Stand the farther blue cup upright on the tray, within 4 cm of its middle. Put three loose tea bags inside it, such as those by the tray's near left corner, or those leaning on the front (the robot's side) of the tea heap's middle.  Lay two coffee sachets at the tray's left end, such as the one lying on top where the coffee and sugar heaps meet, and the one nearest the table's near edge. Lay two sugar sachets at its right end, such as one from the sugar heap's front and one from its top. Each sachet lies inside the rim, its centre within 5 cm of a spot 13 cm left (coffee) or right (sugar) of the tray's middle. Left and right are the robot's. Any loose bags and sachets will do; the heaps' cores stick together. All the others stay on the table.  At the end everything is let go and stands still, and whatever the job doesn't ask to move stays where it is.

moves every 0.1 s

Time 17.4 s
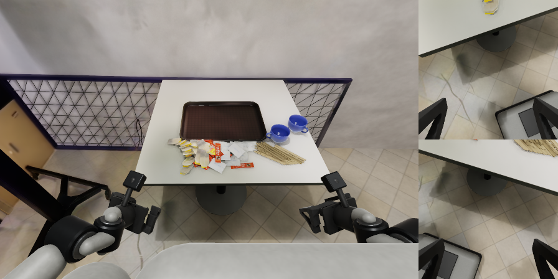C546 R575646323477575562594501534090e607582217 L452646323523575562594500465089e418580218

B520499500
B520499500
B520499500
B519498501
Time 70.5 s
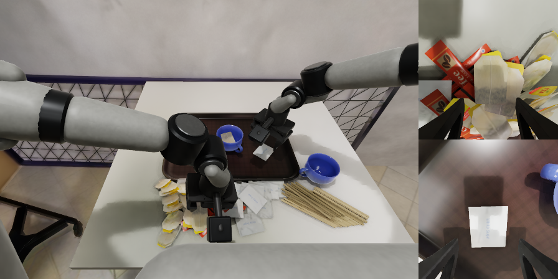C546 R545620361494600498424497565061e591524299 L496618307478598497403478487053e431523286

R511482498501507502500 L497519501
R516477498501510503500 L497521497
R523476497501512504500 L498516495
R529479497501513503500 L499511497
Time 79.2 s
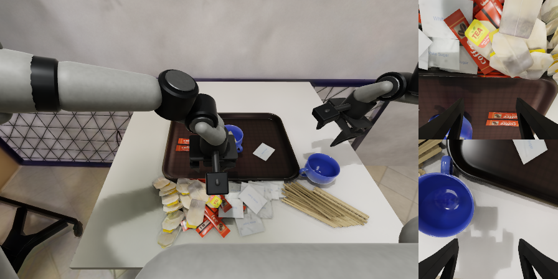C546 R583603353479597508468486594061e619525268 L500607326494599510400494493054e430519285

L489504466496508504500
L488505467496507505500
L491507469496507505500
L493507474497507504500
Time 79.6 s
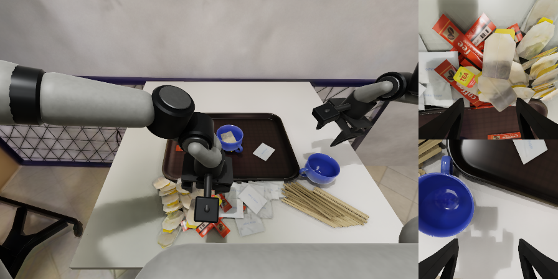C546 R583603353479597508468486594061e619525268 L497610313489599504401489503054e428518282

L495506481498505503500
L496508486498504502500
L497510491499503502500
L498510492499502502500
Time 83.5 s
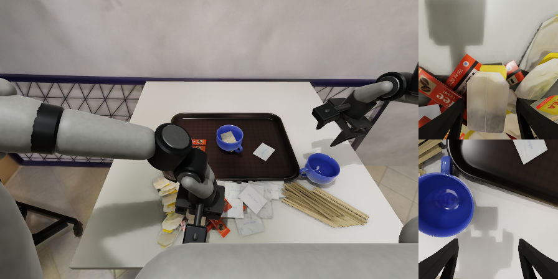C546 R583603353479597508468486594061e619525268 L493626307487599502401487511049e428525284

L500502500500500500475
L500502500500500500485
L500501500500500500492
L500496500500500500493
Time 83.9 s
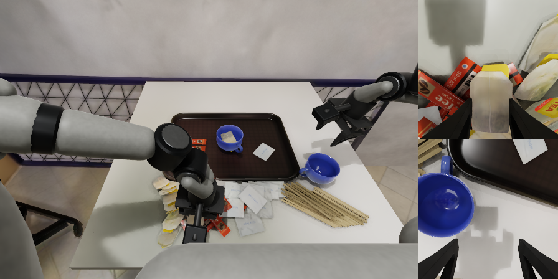C546 R583603353479597508468486594061e619525268 L492626307487599501401487511036e428525284

L501490500500500500493
L502478501
L503469501
L501472502
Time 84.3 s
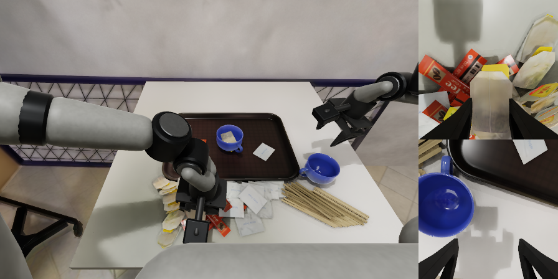C546 R583603353479597508468486594061e619525268 L494618307488599501401488510036e428521282

L500480501
L500490499
L500494500
L500498499
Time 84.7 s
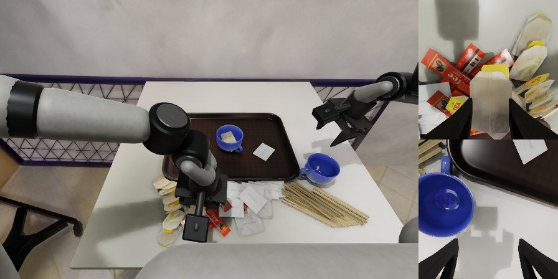C546 R583603353479597508468486594061e619525268 L494615307488599502401487510036e427519281

L500498499
L500498499
L500498499
hold
hold
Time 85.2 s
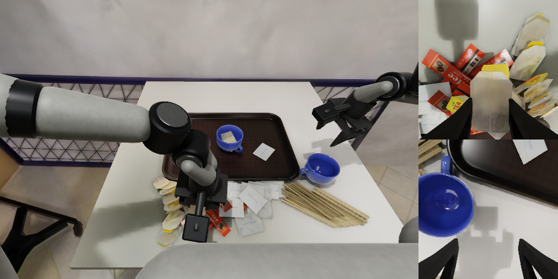C546 R583603353479597508468486594061e619525268 L494615307487599502401487511036e427518281

hold
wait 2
L501496503501499499485
L503491507502498499490
L506485516505496498490
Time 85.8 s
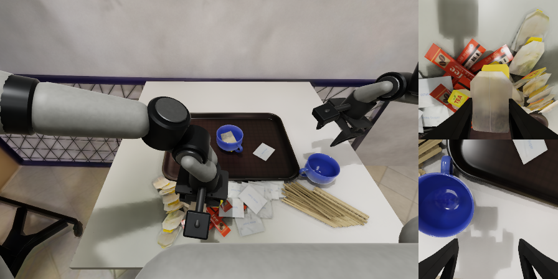C546 R583603353479597508468486594061e619525268 L494612309488599503401488509036e427517280

L508481522506494497490
L510482528507493497490
L511485531507493497490
L511491532507493497490
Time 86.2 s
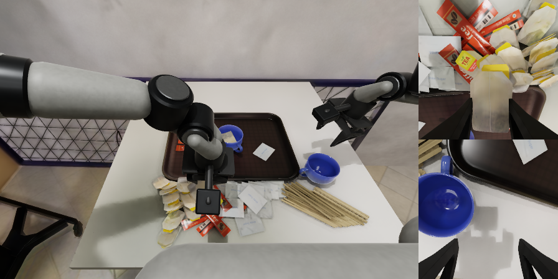C546 R583603353479597508468486594061e619525268 L498605317492599510400491501036e428515280

L512493534507493497490
L513495534507493497490
L514497534507493496490
L514500533506493496490
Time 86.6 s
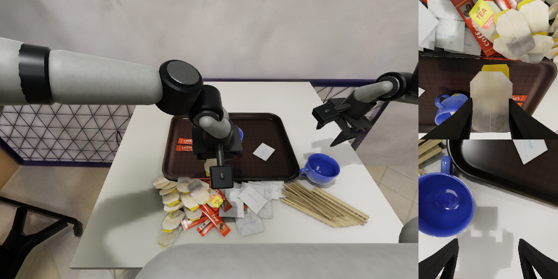C546 R583603353479597508468486594061e619525268 L503601332494598520401496489036e431516285

L513502534506493496490
R499502497 L515502536507493496490
R498502493500499499500 L515503536507493496490
R494503486500497498500 L516504535507494495490
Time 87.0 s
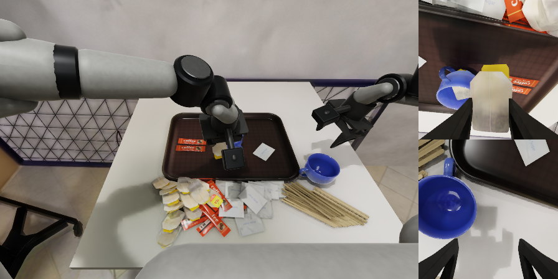C546 R582604351479598508467486593061e620526266 L508600346495596529402501479036e435520291

R491503481500496497500 L515505535507494495490
R488503480500496498500 L515507535507494496490
R487502482501496498500 L516508535507494496490
R486502483501496498518 L516511534507494495490
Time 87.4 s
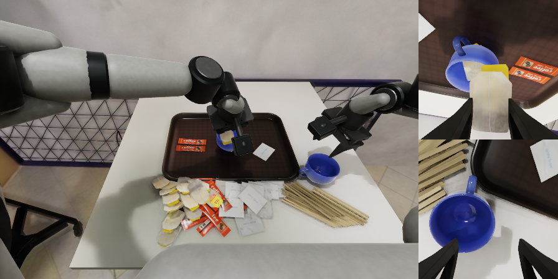C546 R577605343483598507461487591064e622531261 L513601360497593537405508471035e440525296

R483503483501496498518 L515513533508494495490
R483504484501497498511 L512522526506495496490
R483504484500497498500 L511528519504496497490
R483505484500496497500 L507533510502498498490
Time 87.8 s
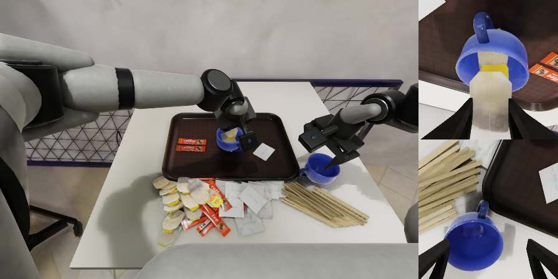C546 R570606337485599507456487589078e624539257 L516608369498590544407515466035e445532300

R483506484500496497500 L504535504
R483506484500496497500 L501529499
R484507484500496497500 L501520500
R481514478497496497500 L501509502501500499514
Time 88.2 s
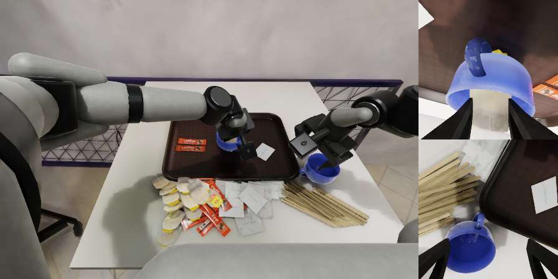C546 R565603335489599512451484586078e623541256 L517616369498590543407514466035e447537301

R481522474495496498500 L501505503502500499513
R481516479497496497500 L500505502501500500511
R481512481498496497500 L500505501
R480513480497496497500 L500500501
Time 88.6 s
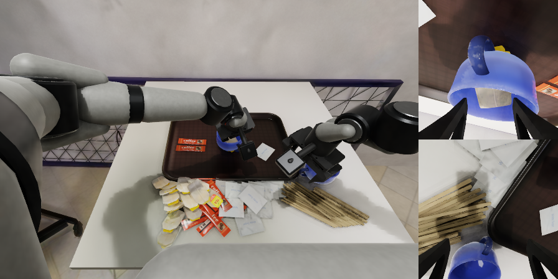C546 R557608327493599510446487583078e622545257 L517616370498590544407515466047e447537301

R479512480497496497500 L500494501
R478511482497495497500 L498483500500499499500
R479513486497495497500 L498474499
R487514488499497498500 L495485502
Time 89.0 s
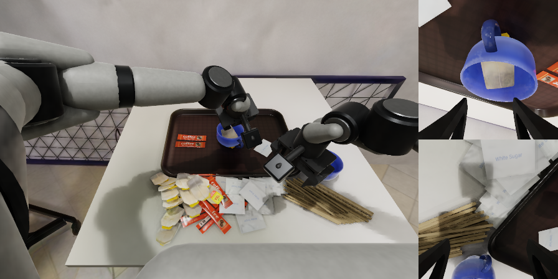C546 R552606323496600507441492580078e622546261 L521605371500589545408517466047e447533301

R486512489501497498500 L486493497498498500500
R482513488499497498500 L480494490495496498500
R487512490500498498500 L483496494497497499500
R486513490500497498500 L480496496499496499500
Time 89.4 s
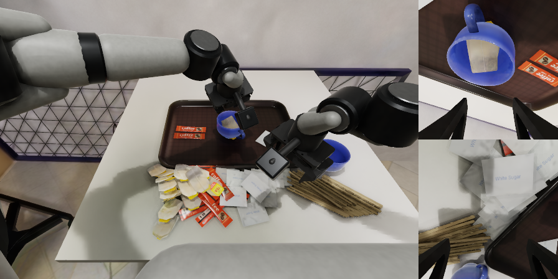C546 R541596323498600509439492579078e615541266 L509589372500591541410517461047e436523299

R482513489500496498500 L474501489496495498500
R477513489499495497500 L470500484494495497500e477507479
R477512490499495497500 L463496490495494498500
R476509494500495497500 L465499486494494497500
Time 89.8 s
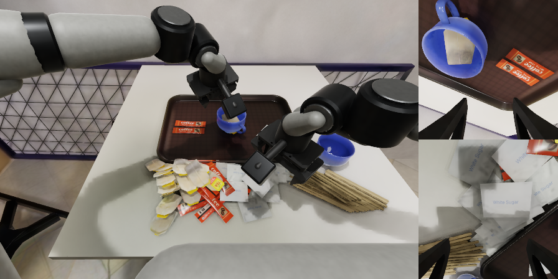C546 R539593319501600508436495576078e616537271 L503581367501593536412518456047e433518292

R475506498501495498500 L467502483493494497500
R481510500500496498500 L468500485494494497500
R486512503e486480521 L468499486494495497500
R493513504e491484513 L468499486494495496500
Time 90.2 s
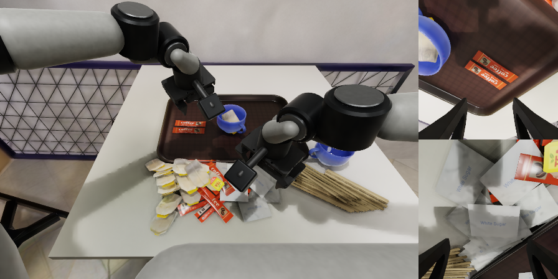C546 R532597319503600508432496573078e611532280 L489581359502597525417516446047e425515282

R497510503 L468499487495494496500
R498507500 L469499487495494496500
R499505499 L470499486495495496500
R499504499 L471499487495495496500
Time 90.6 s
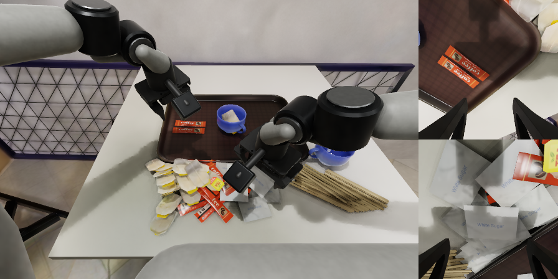C546 R531598320503600509432496573078e610530281 L476581353505598518422515439047e421512274

R499503499 L473499489496495496500
R499503499 L481500493497496497500
R499503499 L484501494498496498500
R499502500 L485502495498497498500
